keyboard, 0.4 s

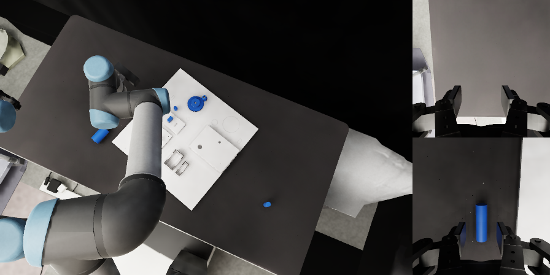R -297 1083 396, 0 100 0, 77 0 -64, 35. L -625 945 348, 0 100 0, 92 0 -38, 44. Camera 1130, 0 97 24, 100 0 0

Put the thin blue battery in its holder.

R> f17 L> x1
